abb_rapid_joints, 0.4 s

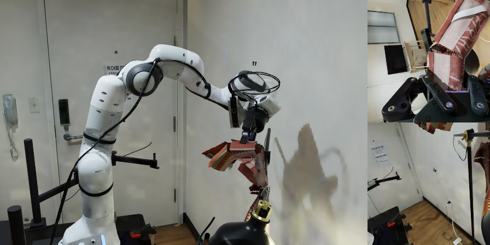R joints -2 15 2 -93 -49 65 36, 461 -213 464, -59 -67 -45, 28 35 -89, 54. Camera -24 -1216 850, 26 93 -26, 96 -27 0
MoveAbsJ [-2.3,15.1,2.2,-93.4,-48.6,65.2,35.8], vmax, fine, tool0;
g_MoveTo 54.2;

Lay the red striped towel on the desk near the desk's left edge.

MoveAbsJ [-2.5,26.6,1.7,-79.1,-54.9,59.4,14.2], vmax, fine, tool0;
g_MoveTo 13.7;
